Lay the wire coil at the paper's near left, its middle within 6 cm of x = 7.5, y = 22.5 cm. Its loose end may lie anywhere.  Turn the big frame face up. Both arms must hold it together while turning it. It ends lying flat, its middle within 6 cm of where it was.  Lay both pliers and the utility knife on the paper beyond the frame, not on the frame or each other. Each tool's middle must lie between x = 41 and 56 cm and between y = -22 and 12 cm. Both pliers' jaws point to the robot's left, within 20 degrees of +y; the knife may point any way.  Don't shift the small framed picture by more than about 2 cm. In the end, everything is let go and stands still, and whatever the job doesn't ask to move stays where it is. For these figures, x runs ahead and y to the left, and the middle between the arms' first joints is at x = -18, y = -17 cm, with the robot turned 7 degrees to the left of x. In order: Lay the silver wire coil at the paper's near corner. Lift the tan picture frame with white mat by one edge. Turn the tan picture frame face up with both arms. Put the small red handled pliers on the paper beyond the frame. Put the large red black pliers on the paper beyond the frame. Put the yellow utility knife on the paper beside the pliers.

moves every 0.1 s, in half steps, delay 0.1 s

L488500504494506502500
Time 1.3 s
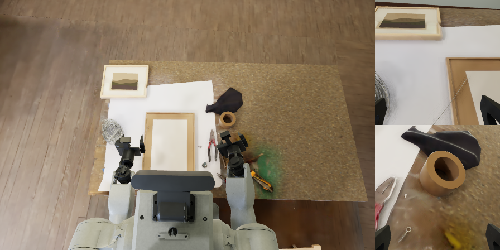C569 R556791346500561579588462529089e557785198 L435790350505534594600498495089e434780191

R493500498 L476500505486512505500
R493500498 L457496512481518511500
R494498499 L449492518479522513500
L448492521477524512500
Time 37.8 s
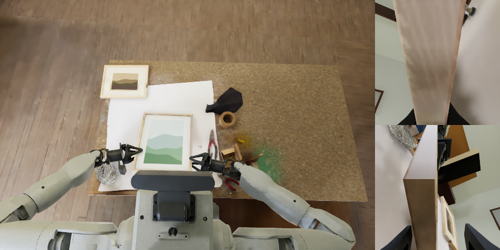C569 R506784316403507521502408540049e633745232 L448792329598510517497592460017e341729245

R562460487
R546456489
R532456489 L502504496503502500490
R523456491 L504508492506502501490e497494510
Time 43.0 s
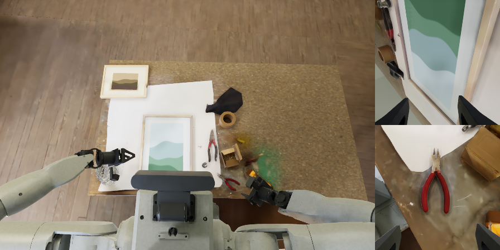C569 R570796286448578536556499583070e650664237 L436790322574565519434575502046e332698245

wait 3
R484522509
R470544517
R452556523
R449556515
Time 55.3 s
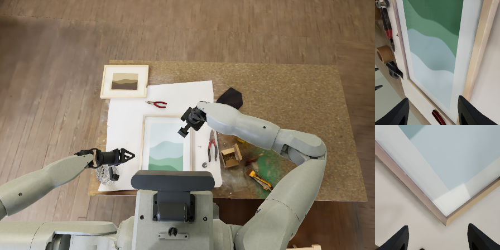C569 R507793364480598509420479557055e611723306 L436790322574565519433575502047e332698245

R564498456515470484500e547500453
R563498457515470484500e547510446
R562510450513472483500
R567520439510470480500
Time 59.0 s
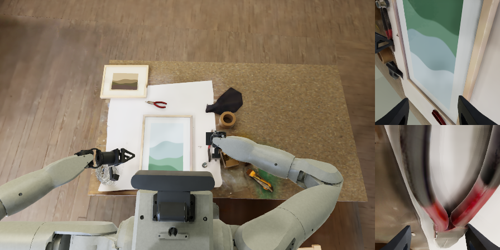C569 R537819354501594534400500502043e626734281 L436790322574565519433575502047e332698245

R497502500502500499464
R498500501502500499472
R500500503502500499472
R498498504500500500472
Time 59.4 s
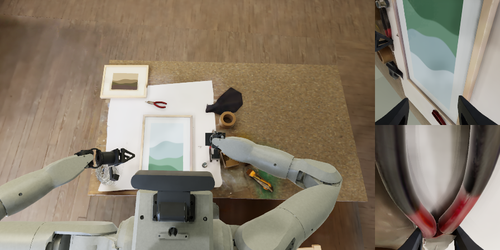C569 R537819354501594534400500501029e625735281 L436790322574565519433575502047e332698245

R497472502
R497446500
R497432502
R499424513
R506452515
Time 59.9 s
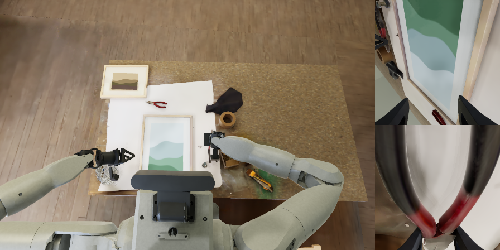C569 R535812352500595532400500501029e626733282 L436790322574565519433575502047e332698245

R505480506
R501496502
hold
R498496501
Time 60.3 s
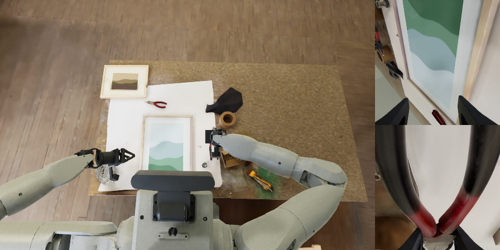C569 R536808354501594534400500502029e627731282 L436790322574565519433575502047e332698245

R498496501
R498496501
R500496503
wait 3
R483498520503490500490
R467500539503480500490
R456502555502472499490
R441502558500470500490
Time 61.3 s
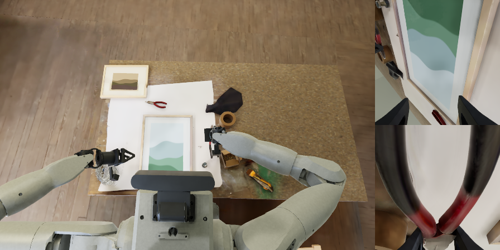C569 R534808358498594534400501493029e626731284 L436790322574565519433575502047e332698245

R447500549501474502490
R447500549501472502490
R448504551500468500490
R462502540502476499490
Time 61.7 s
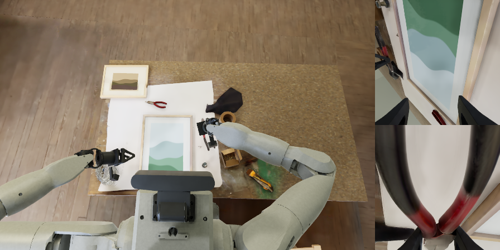C569 R524809367490594532404499472029e619732293 L436790322574565519433575502047e332698245

R457498543502474499490
R449502545500464500490
R450504557502462499490
R446498559503462500490
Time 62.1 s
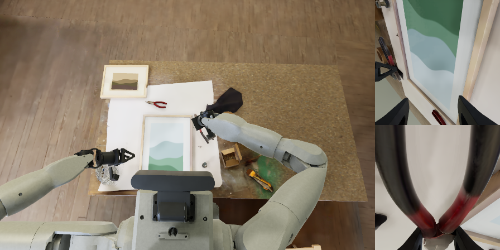C569 R516810376484594528413500451029e612730301 L436790322574565519433575502047e332698245

R447494556502462499490e452464563
R448496558502462499490e446460565
R447490563504460499490
R447490563504462499490
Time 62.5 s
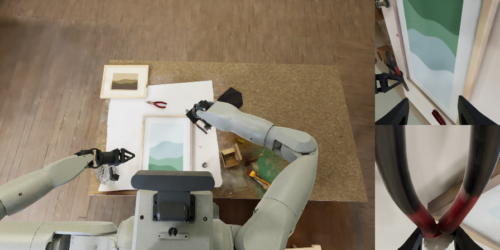C569 R507811385476595522430499429029e603725311 L436790322574565519433575502047e332698245

R445492560503462500490
R445492560503462500490e430484546
R445492560504460499490e425494540
R448500551503466500490
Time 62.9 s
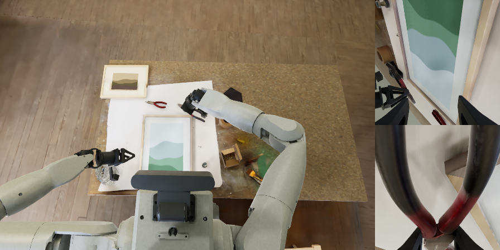C569 R498810396471595515452499412029e592719321 L436790322574565519433575502047e332698245

R464506532502478499490
R475514523502486499490
R475520516501486502490e465520506
R486524518502488499490e468524504
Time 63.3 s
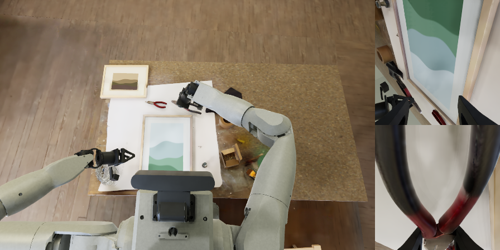C569 R492811402469594511467500406029e582719326 L436790322574565519433575502047e332698245

R486524508500492503490
R489524498
R490520497
R493518498
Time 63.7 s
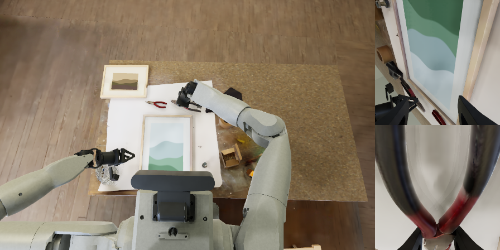C569 R491815404468594510471500404029e578722326 L436790322574565519433575502047e332698245

R496520498
R496522498
R495518496
R494512495500498500516
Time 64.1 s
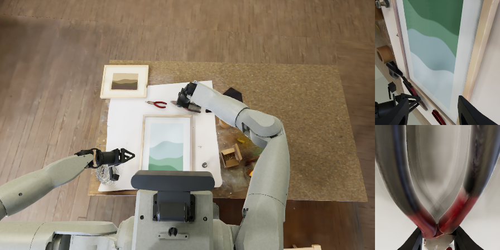C569 R491818404468594510471500404029e577723326 L436790322574565519433575502047e332698245

R495506496500498500516
R494504499500500500515
R496504498
R496506495
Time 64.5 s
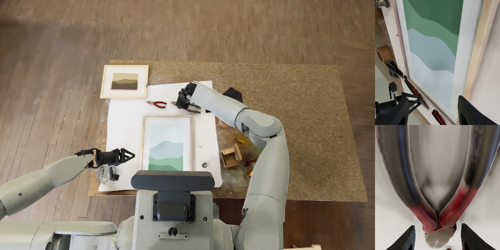C569 R491818404468594510471500404043e576723326 L436790322574565519433575502047e332698245

R498506497
R500504497
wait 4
R500478500
R500454500
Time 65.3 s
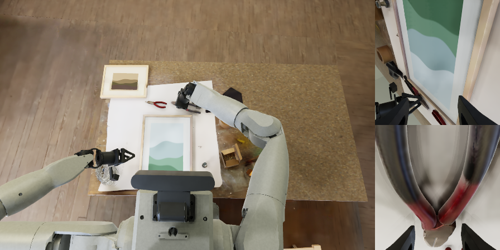C569 R490818404468594510471500404043e576723326 L436790322574565519433575502047e332698245

R507436492497510502500
R519424496494520505500
R539428486489530505500
R548436475485536506500
